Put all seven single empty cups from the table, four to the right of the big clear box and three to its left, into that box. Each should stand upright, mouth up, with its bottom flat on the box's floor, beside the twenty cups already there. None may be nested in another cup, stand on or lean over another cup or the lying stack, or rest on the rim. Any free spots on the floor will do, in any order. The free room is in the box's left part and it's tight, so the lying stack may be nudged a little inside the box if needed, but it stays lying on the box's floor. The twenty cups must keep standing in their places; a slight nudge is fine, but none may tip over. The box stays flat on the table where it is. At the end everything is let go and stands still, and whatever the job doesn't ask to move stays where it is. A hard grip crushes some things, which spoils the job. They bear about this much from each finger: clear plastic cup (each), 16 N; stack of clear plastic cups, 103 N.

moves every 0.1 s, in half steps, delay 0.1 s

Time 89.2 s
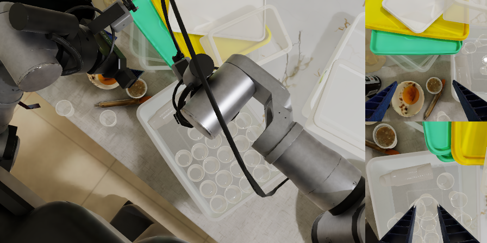C577 R508682298487596523587500550040e556604236 L470665327544582537562502421103e403645270

R497512506
R497512506
R497512506
R497510504
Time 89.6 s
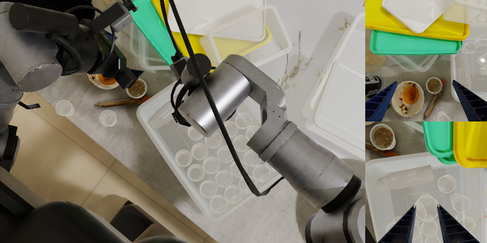C577 R507684299487596523587500549040e555605236 L470665327544582537562502421103e403645270

R499504503
Re497490504
Re497490504
R504498503
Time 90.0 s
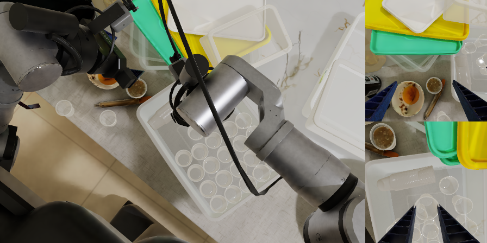C577 R507685300487596523587500550040e554605237 L470665327544582537562502421103e403645270

hold
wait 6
R500518500500494500500
R502536499500486500500
R501554497497490499500
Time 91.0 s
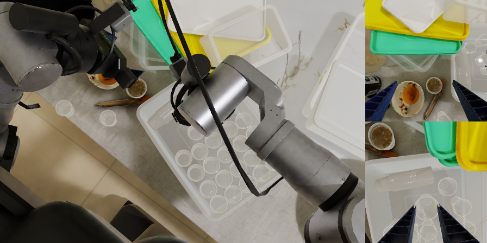C577 R507687300486596523585500552040e554606237 L470665327544582537562502421103e403645270

R499560498
R498540496
R501520497
R498508501500498500514
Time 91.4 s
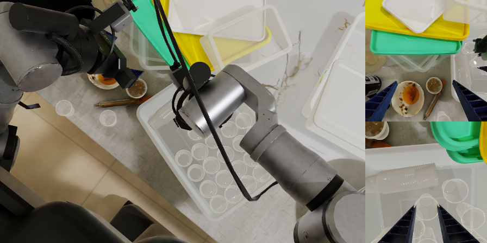C577 R508696300486597522584500554040e552610236 L470665327544582537562502421103e403645270

R497504499500498500508
hold
hold
R499478498
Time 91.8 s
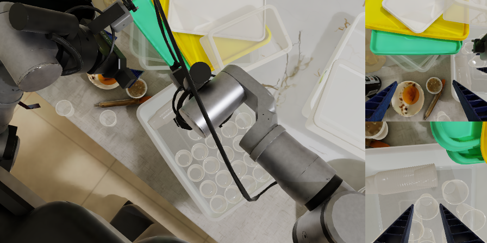C577 R508697300486597522584500554048e552610236 L470665327544582537562502421103e403645270

R499454498
R504434495499510503500
R508432489496520505500
R521442477496522505500
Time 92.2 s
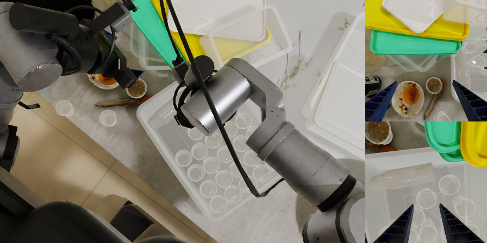C577 R509688299486597521587502549048e555606236 L470665327544582537562502421103e403645270

R532452466497522506500
R542468456494522506500
R542480452494522506500
R544492448494520506500
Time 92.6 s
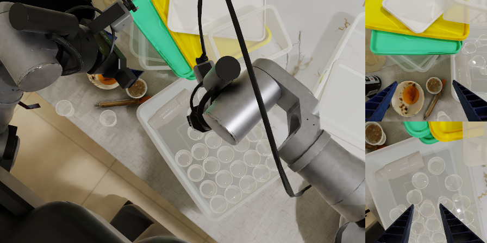C577 R517679292486597520594507533048e565602231 L470665327544582537562502421103e403645270

R544496448494520506500
R544498448494522506508
R544498448494522506508
R546500447494522506505
